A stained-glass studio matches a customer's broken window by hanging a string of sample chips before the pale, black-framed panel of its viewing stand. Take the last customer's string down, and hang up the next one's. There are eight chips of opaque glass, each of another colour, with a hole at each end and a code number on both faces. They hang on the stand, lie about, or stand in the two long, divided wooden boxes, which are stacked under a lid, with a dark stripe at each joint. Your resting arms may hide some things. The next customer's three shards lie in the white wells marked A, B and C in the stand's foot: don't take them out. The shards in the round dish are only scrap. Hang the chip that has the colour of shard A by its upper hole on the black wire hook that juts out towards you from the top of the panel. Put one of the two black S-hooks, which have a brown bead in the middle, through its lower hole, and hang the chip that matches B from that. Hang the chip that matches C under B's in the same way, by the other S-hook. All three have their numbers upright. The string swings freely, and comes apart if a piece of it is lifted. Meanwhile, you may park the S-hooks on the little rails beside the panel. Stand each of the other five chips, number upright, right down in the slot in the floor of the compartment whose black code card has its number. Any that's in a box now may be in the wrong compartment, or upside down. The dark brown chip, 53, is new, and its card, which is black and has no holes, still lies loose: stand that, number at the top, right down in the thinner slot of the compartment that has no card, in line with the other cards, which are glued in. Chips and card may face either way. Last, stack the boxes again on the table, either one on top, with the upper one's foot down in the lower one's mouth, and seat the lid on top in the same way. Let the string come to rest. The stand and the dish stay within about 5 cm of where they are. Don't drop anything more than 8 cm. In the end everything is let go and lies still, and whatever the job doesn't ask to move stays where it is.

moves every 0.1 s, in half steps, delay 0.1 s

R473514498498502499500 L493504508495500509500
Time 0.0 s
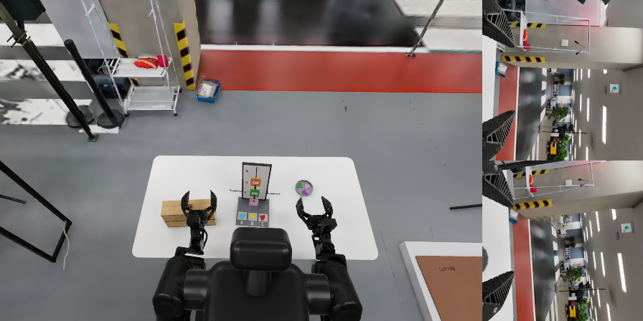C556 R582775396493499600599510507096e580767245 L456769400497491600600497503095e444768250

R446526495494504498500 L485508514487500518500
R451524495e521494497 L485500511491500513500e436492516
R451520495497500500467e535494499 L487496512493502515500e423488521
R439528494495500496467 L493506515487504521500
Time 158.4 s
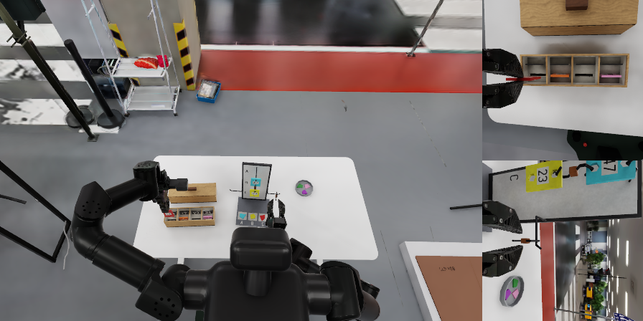C556 R545794397508518598600500492021e607764281 L416792378501599488506488401005e394681318

R504500517
R502502507500500500479
R502500504500500500479
R502500504500500500486
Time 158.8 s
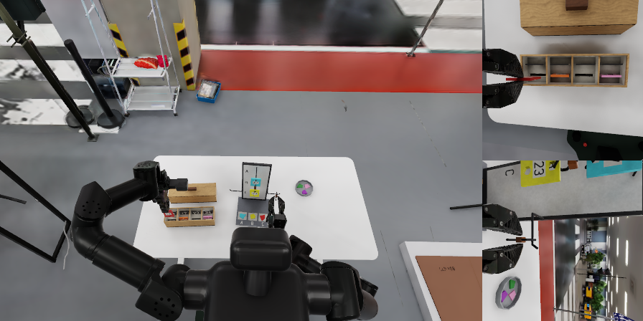C556 R545794398508518598600500492009e606765282 L416792378501599488506488401005e394681318

R500500503500500500492
R502500501500500500492
R502500501500500500492
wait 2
R500494494
R499486489
R499480480
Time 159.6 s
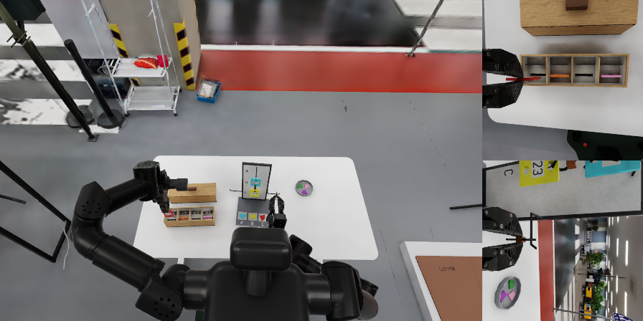C556 R545792398508517598600500492009e607764282 L416792378501599488506488401005e394681318

R497482473
R495484464
R493486454
R467496453e485510471
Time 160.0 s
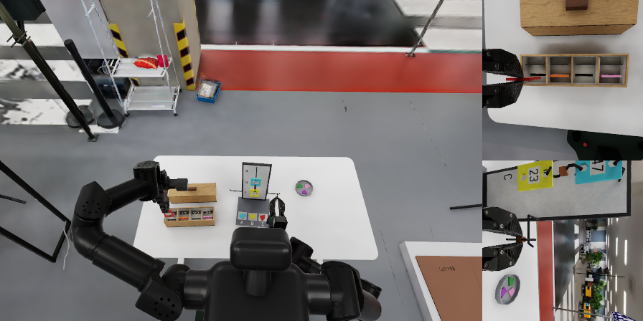C556 R545788392508517598600500492009e607764279 L416792378501599488506488401005e394681318

R443506456e461522474
R436512458
R433514476
R433514492
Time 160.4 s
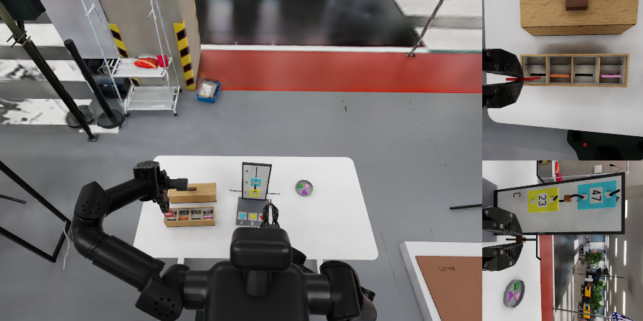C556 R534790385508518598600500492009e601767276 L416792378501599488506488401005e394681318

R439506500
R452504500
R464504505
R471502509
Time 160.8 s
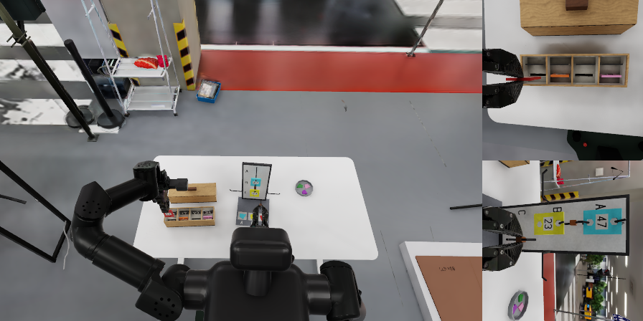C556 R524792386508518598600500492009e593771278 L416792378501599488506488401005e394681318

R477500512
R481500510
R485500508
R485500505
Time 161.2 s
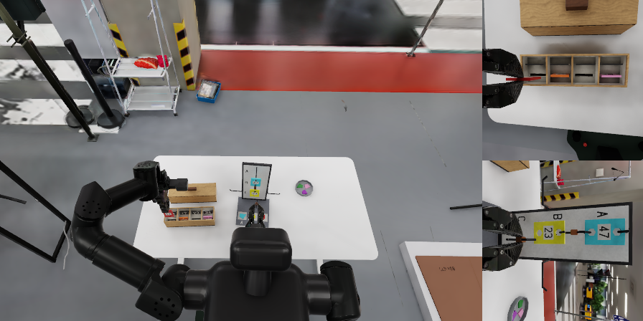C556 R520792388508518598600500492009e589772280 L416792378501599488506488401005e394681318

R485500505
R483500507
R488498505
R493498502
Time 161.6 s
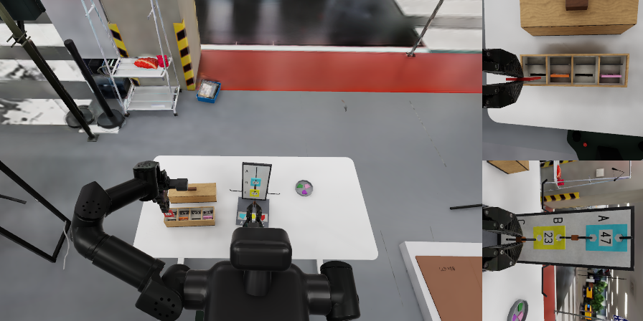C556 R518793389508518598600500492009e587772281 L416792378501599488506488401005e394681318

R496498499
R496498499
R496498499
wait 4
R501496508
R500494518
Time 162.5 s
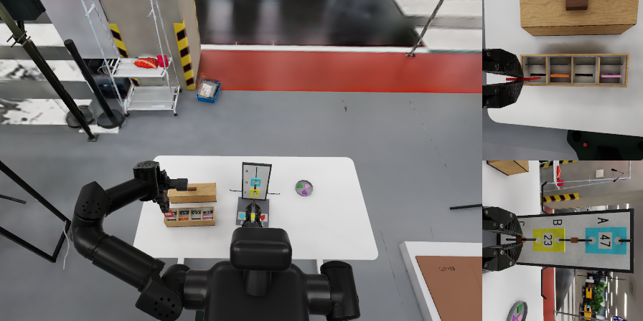C556 R517792390508518598600500492010e586772282 L416792378501599488506488401005e394681318

R502494523
R503496521
R503500518
R504502517
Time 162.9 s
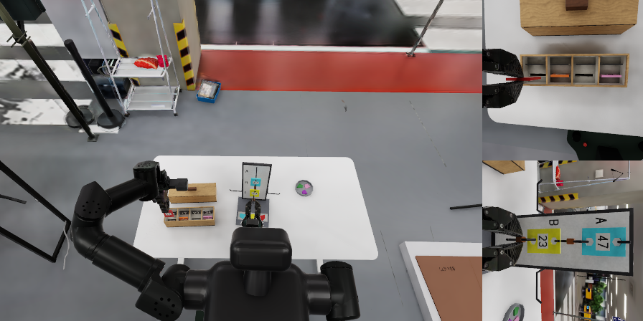C556 R517791393508517598600500492010e586772284 L416792378501599488506488401005e394681318

R504504517e506496521
R504504517e506496521
R502504515
R502508513
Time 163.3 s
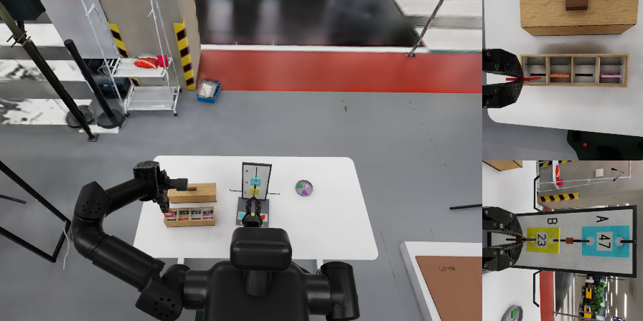C556 R518792396508517598600500492010e586772287 L416792378501599488506488401005e394681318

R502510513
R502508513
R504508511
R502510510e505496515
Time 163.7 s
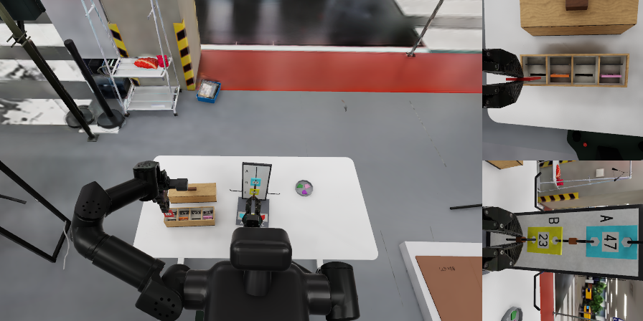C556 R518794398508517598600500492010e585772288 L416792378501599488506488401005e394681318

R503510503e507496514
R501506496
R501506490
R502504491
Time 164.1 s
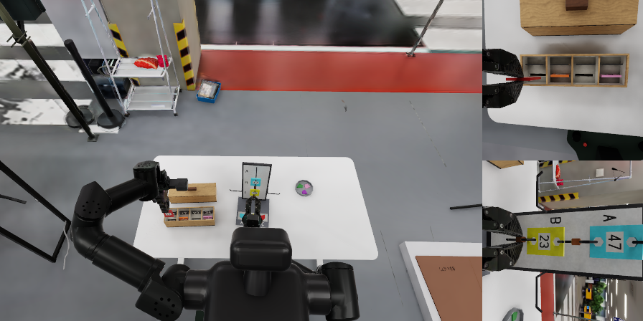C556 R518795398508517598600500492010e586772289 L416792378501599488506488401005e394681318

R502504494
R503502497
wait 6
R500500500499500502514 L530496502502496501496
R500500500499500502512 L559494506503490500496
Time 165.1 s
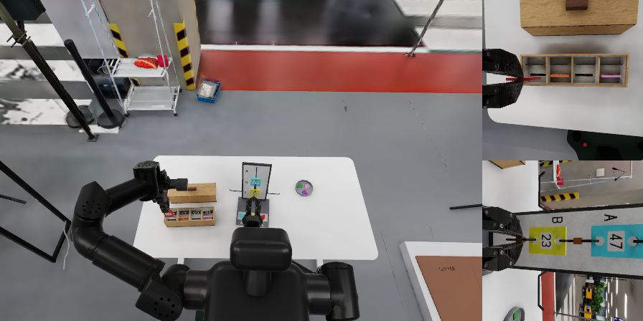C556 R518795397508518598600500492013e586772289 L419792378501599489509489401005e395680320

R500500500500500500509 L554494505
L553494506503496500496
L564494506504492501496
L580490506504492501496
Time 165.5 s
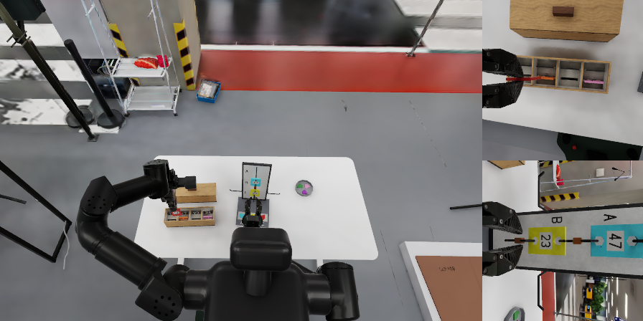C556 R518795397508518598600500492019e586771289 L431791380501600491515491402005e399679324

Re508496512 L551494502
R499500489e510496506 L551494505502496501496
R497494479 L561496506503492503496
R497492470 L577492509504492501496
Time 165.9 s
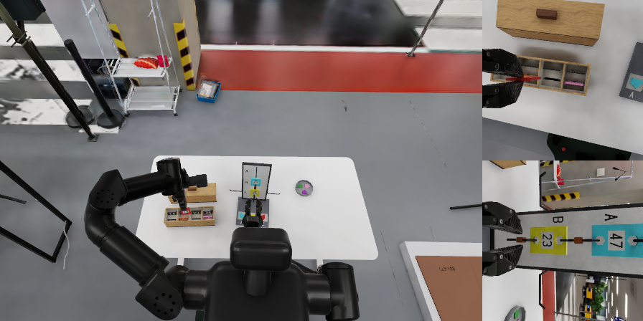C556 R518795396508517598600500492019e587771289 L441790381501600493520493402005e404678329

R497498479 L550494504
R496498478 L550494506503496500496
R498496472 L562494509504492501496
R496496465 L577492509504492501496
